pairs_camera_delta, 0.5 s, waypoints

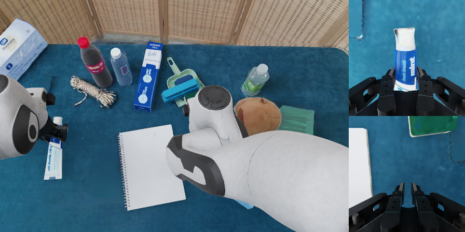R 82 95 851, -1 41 91, 98 -18 9, 13. L -386 73 847, 0 42 91, 100 -7 3, 34. Camera 855, 1 -41 -91

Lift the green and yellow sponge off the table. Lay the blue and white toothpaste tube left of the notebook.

R: position x=+2 y=-54 z=+14 rotation rx=+0.3 ry=-1.0 rz=-2.4 grip=+66 | L: position x=+65 y=+31 z=-12 rotation rx=+0.7 ry=-1.8 rz=-2.8 grip=-34
